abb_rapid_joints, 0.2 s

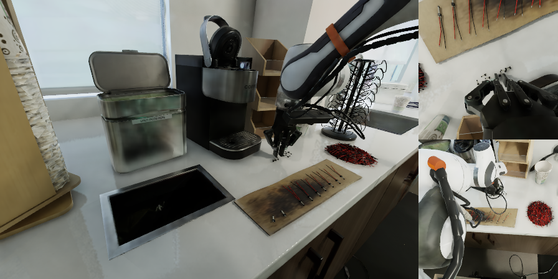R joints -1 22 -5 -117 2 140 16, 594 -59 20, 0 -1 -100, 41 91 0, 19. Camera 262 484 331, 74 -53 -42, -56 -83 4
MoveAbsJ [-1.1,22.4,-4.8,-117.0,2.5,140.0,16.4], vmax, fine, tool0;
g_MoveTo 18.9;

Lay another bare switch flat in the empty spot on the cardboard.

MoveAbsJ [-1.2,23.9,-4.7,-115.9,2.7,140.3,16.1], vmax, fine, tool0;
g_MoveTo 19.4;
